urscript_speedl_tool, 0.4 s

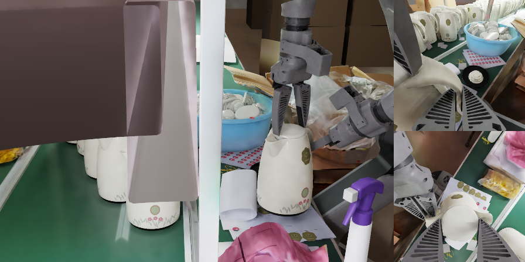R 229 446 1124, 0 100 -1, -81 -1 -59, 79. L 296 543 1195, -54 64 54, 71 0 70, 12. Camera 714, 0 38 93, 100 0 0

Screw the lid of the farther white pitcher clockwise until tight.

speedl(in_tool([0.000, 0.000, -0.002, -0.01, 0.00, 1.24]), a=5) # right
rq_move(91) # right
speedl(in_tool([0.000, -0.001, 0.000, 0.00, 0.00, 0.00]), a=5) # left
rq_move(255) # left
